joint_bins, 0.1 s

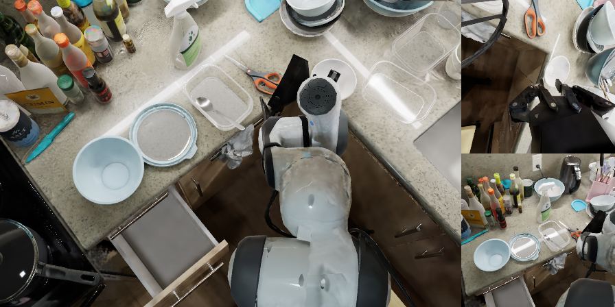R joints -27 23 -20 -122 -7 168 121, 446 -510 125, 16 -41 -90, 33 -83 44, 38. Camera 221 -22 1258, 22 -17 -96, -62 -78 0

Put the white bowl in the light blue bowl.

125 135 130 132 131 131 126 108
